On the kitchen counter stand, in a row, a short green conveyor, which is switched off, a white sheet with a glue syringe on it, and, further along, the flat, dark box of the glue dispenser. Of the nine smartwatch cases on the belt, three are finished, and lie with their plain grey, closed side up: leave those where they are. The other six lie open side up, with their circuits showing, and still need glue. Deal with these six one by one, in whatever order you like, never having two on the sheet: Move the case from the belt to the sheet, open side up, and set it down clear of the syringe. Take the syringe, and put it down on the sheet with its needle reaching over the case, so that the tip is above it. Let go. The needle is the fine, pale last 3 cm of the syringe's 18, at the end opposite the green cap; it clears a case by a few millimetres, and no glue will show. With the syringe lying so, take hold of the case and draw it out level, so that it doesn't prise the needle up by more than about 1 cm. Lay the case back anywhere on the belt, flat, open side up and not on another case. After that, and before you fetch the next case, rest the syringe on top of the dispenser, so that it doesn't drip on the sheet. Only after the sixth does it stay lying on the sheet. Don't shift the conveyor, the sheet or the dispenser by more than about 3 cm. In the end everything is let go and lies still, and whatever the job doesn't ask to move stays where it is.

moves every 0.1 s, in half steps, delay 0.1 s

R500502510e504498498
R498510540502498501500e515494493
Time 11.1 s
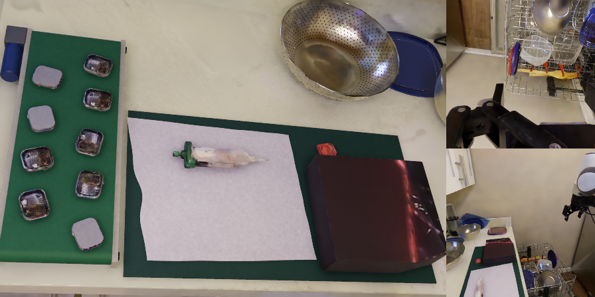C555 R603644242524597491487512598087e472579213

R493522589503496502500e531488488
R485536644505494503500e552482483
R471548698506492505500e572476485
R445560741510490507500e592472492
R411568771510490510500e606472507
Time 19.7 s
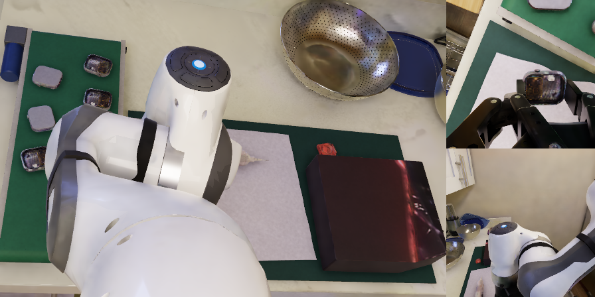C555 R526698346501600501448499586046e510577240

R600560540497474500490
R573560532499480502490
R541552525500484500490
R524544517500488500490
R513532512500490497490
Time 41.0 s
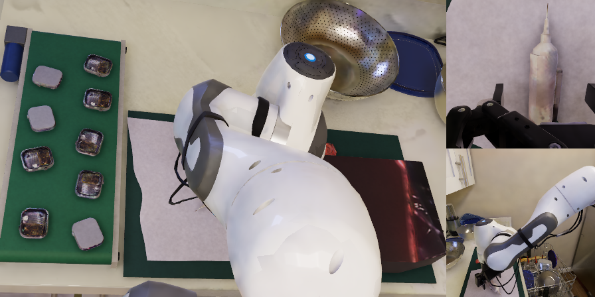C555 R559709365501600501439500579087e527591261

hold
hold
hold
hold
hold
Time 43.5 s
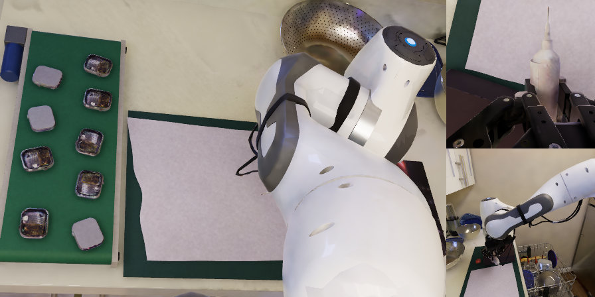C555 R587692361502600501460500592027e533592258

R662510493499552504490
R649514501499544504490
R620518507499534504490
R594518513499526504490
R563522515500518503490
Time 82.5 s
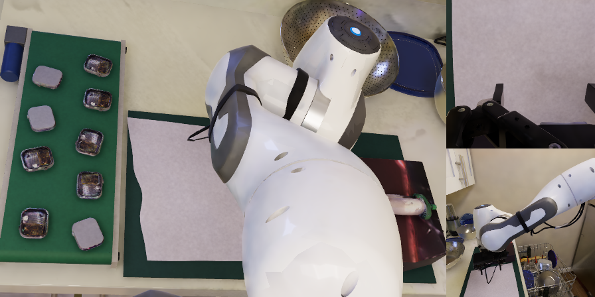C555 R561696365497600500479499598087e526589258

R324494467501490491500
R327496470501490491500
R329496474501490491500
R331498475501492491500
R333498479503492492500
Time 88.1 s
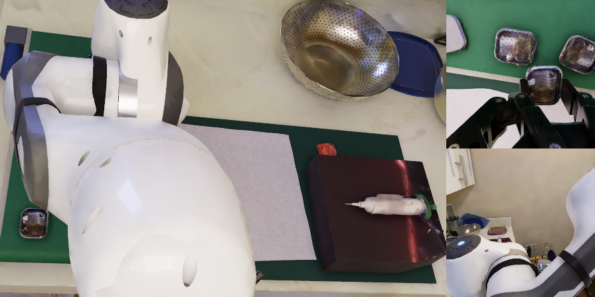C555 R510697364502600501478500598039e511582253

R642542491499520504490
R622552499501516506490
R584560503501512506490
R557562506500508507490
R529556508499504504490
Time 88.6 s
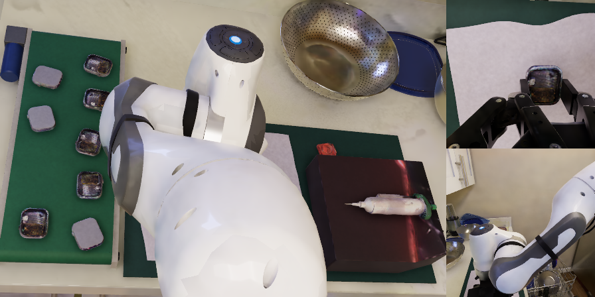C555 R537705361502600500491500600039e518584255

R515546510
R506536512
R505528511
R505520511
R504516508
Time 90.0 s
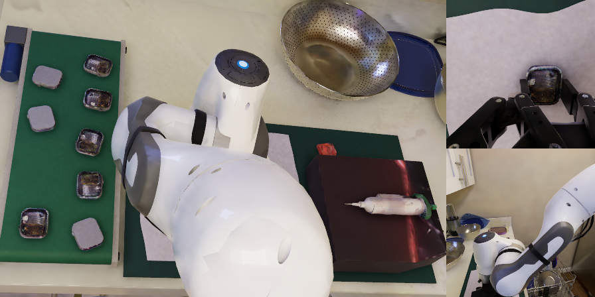C555 R540714361501600500493500600039e521588259

R500494500500500500540
R510484500500500500540
R520472500500500500540
R556460498500500500532
R586452493499500502522
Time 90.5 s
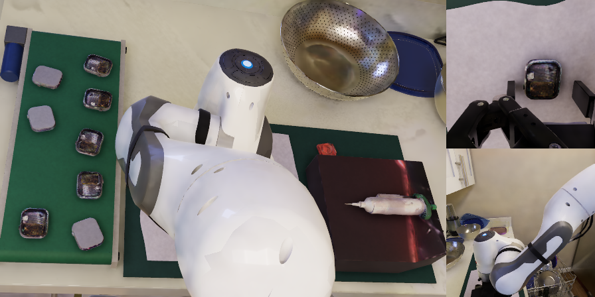C555 R542713362502600501492499600069e522588259

R625446487498500503513
R648444483
R657446484497502505500
R656450489495500506500
R651454495497500508500
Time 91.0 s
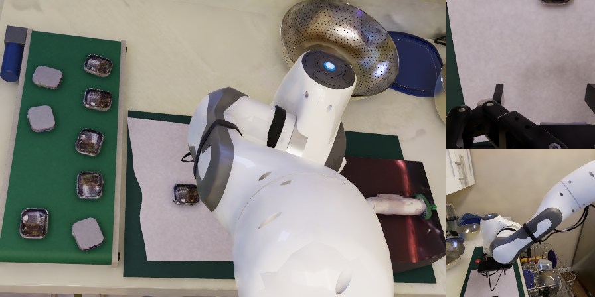C555 R570705360504600501492499600087e527589257

R650456500497500508500
R651458502499500509500
R653458504499500509500
R649460506499500509500
R645462508499500509500
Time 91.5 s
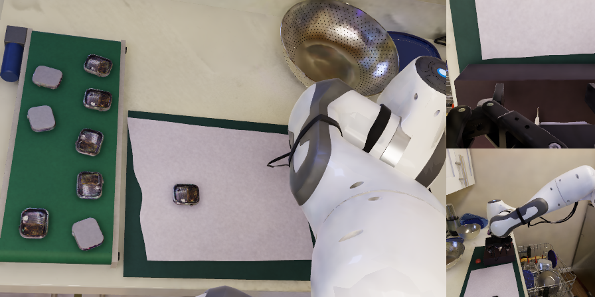C555 R602697357504600500493500600087e538595259

R618470511499500509500
R596478514500500510500
R564488517500500510500
R543496516501500508500
R519500514501500508500
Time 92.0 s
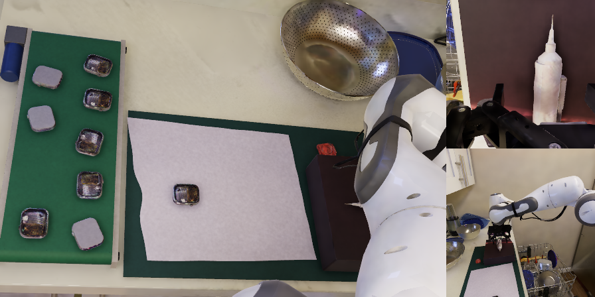C555 R625694357503600499493501600087e548606264

R503502510501500508500
R494496505501500508500
R489490502501500508500
R487484501500500507500
R487482501500500507500
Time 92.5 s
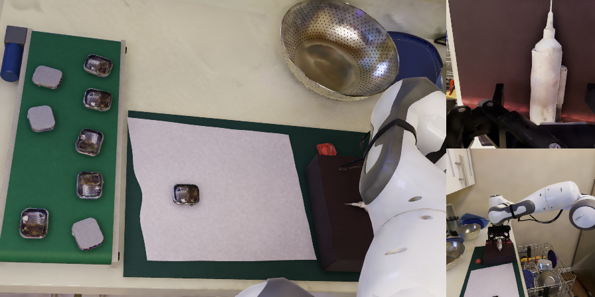C555 R628697358503600500492501600087e550610266

R487484501500500507500
R487484501500500507500
R489488502
R492492501
R494496501
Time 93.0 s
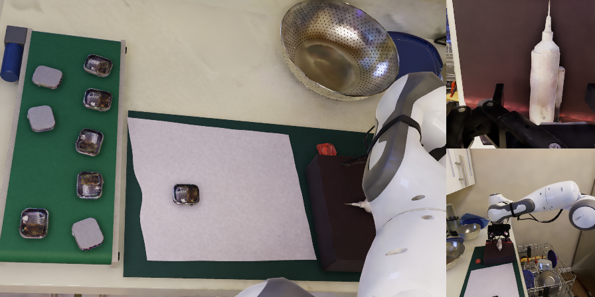C555 R627695358501600499492501600087e550611266

hold
hold
hold
hold
hold
hold
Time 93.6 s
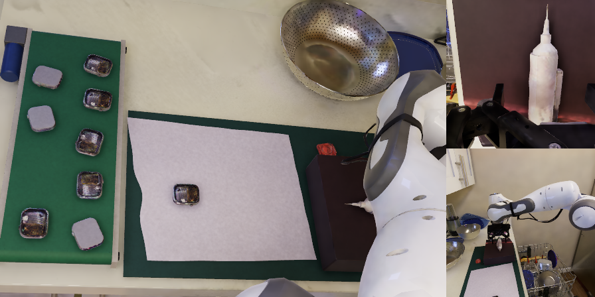C555 R626695358500600499492501600087e550611266

hold
hold
R500520500501500498460
R502540501501500498460
R502538501501500498460
R502528501501502498460
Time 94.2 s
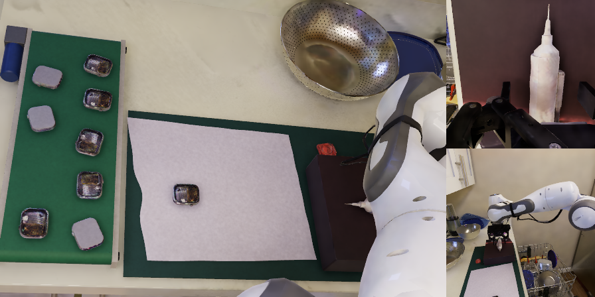C555 R626697358499600499492501600069e551611266

R502514501502502497460
R502500501502502497460
R502498501502502497460
R503498500502502497464
R503498500502502497473
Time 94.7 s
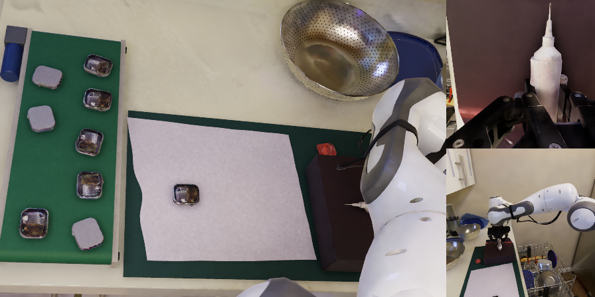C555 R626699358499600499492501600027e551612266

R503498500502502497473
R494482498502500497473
R484468498
R442456498
R401450500
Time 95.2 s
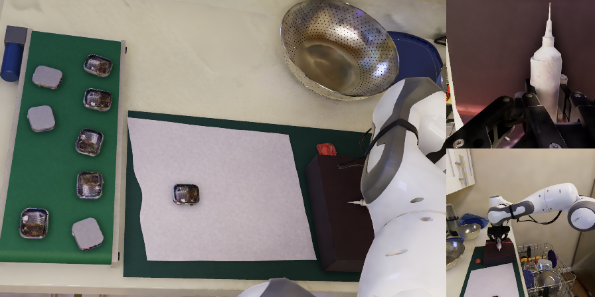C555 R626698359500600500492500600027e550611266

R354462501
R319474498
R301488493
R300498484497504498490
R306510479497504498490
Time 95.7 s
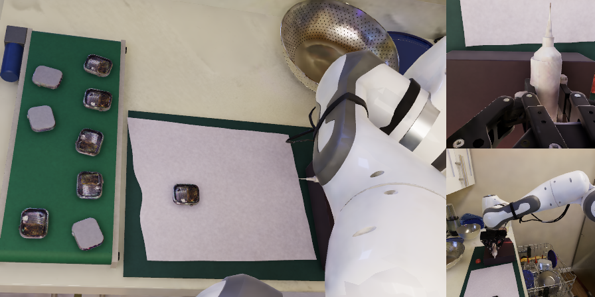C555 R599693365499600501491499600027e540599263

R313520476498506496490
R341544475498506496490
R367562476498504496490
R416570477499504494490
R454570479499504494490
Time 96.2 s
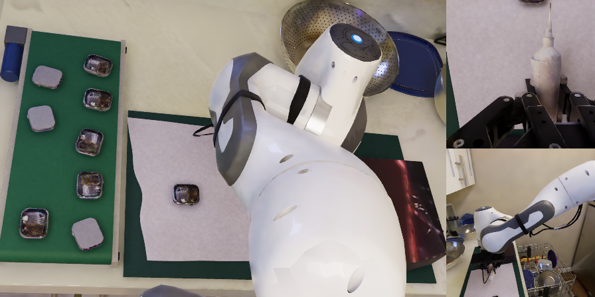C555 R565701366497600500491499600027e529591260

R483556483499504494490
R497546488499504494490
R503534495499502494490
R506528499499502494490
R507522500499502494490
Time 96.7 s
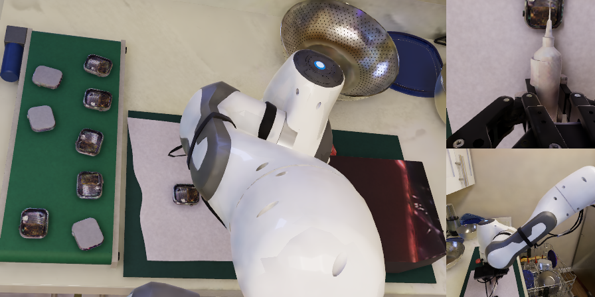C555 R560711363498600500491500600027e528591261

R508518503499502494490
R509514501499502494490
R509508501499502494490
R509506501499504494490
R509504501499504494490
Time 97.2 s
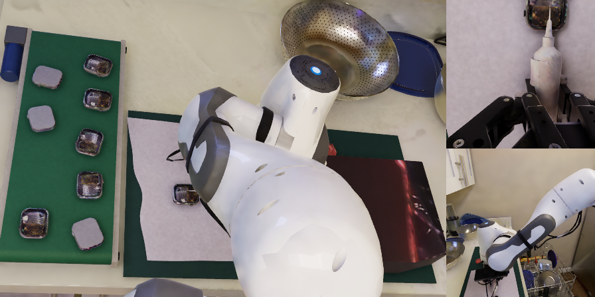C555 R560713363498600500491500600027e528592262

R509504501499502494490
R509504501499502494490
R506504502
R503504502
hold
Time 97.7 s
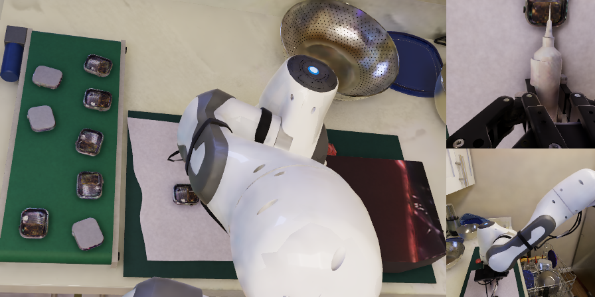C555 R561713363499600500492500600027e528592262

hold
hold
hold
hold
R500496500500500500540
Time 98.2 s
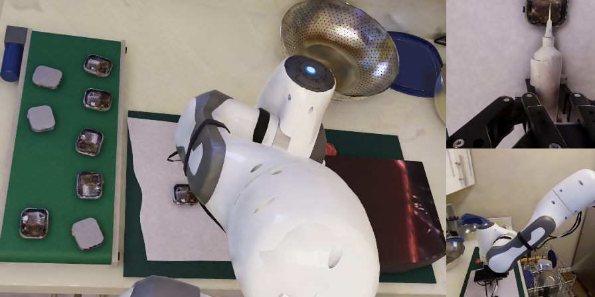C555 R561714363500600500493500600027e528592262

R499494502500500500540
R484494498500500500540
R468496497500500500540
R437498492500500500540
R412500486500500500534
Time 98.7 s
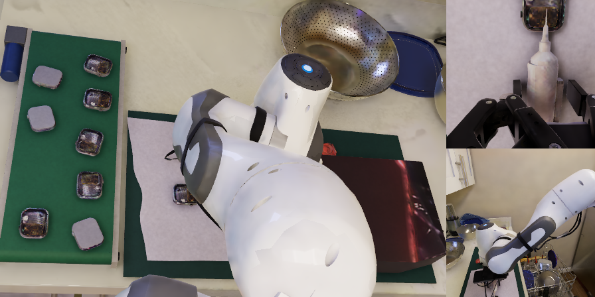C555 R559714364500600500493500600058e527592262

R406498480500500500525
R410494475500500500515
R433490474500500500506
R451488472
R467488474
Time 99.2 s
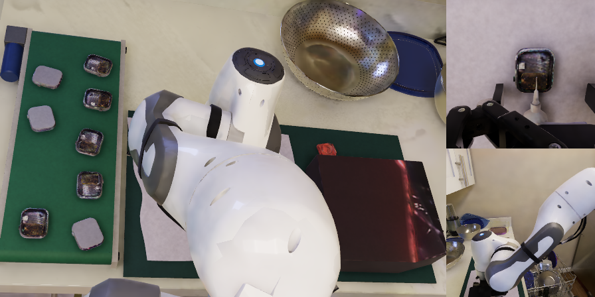C555 R544715364500600500493500600087e523590262

R475490477
R482490480
R488490482
R491490481
R493490483
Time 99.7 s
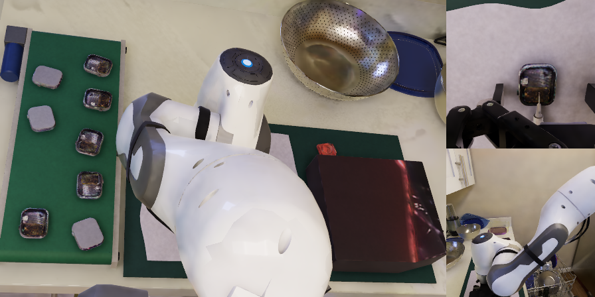C555 R540715363500600500493500600087e521589261

R493490485
R495492489
R499496494
hold
R504502501
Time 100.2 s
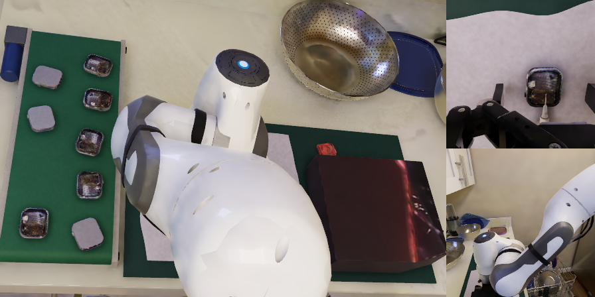C555 R539714361500600500493500600087e521588259

R503504502
R500504503
R499502504
R499502504
R499502504
R500504503
R500504503
R500502503
R500502503
R500502503
R500502503
R500502503
R500502503
R502502504
R502502504
R502500504
R502500504
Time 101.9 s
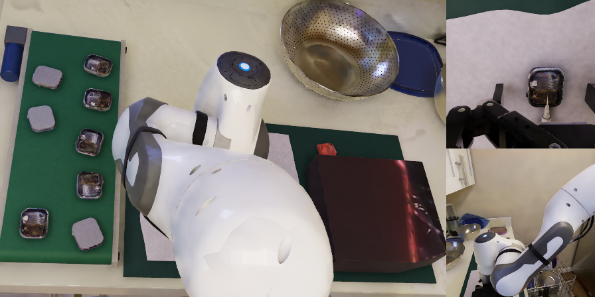C555 R539714360500600500493500600087e521588259

R502498504
hold
hold
hold
hold
R500502497500496500460
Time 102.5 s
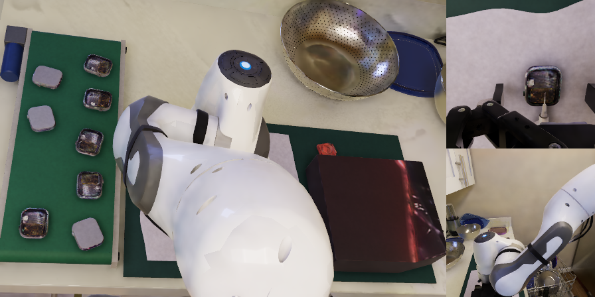C555 R540714361500600500493500600087e521588259

R500504497500494500460
R500502497500494500460
R500502497500496500460
R500500497500498500460
R500500497500498500460
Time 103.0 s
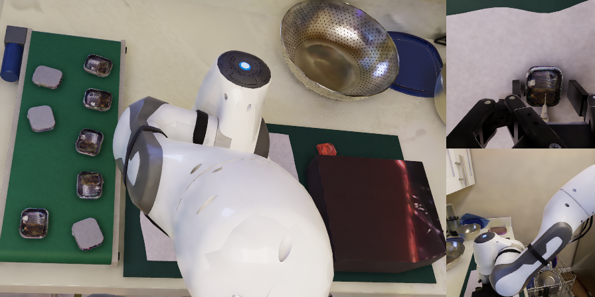C555 R540714361500600500491500600050e521588259

R500500497500498500460
R500500497500498500460
R485496497500500500461
R471492496500500500461
R453490493
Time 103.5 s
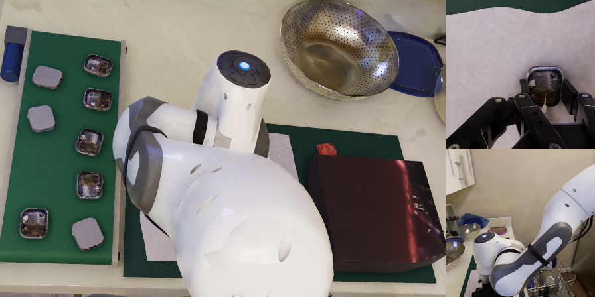C555 R539714361500600500490500599039e521588259

R441488490
R443464486
R448438483
R437406482500506497490
R419386479498508499490
